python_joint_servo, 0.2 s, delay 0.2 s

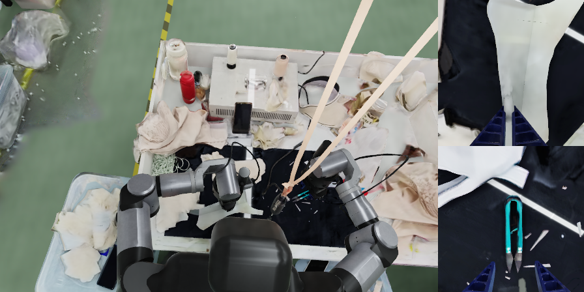R joints -49 -54 34 -79 -67 90 -5, 408 -301 65, 0 0 -100, -86 -51 0, 41. L joints -75 32 -68 -93 69 88 76, 346 28 73, 3 -2 -100, -89 -45 -2, 8. Camera -7 36 1307, 43 2 -90, 7 -100 1
right.servo_j([-0.863, -0.936, 0.599, -1.381, -1.176, 1.579, -0.084])
right.gripper.move(0.041)
left.servo_j([-1.311, 0.552, -1.195, -1.617, 1.203, 1.530, 1.326])
left.gripper.move(0.008)

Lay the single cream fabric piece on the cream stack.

right.gripper.move(0.042)
left.servo_j([-1.401, 0.491, -1.153, -1.401, 1.234, 1.520, 1.472])
left.gripper.move(0.000)
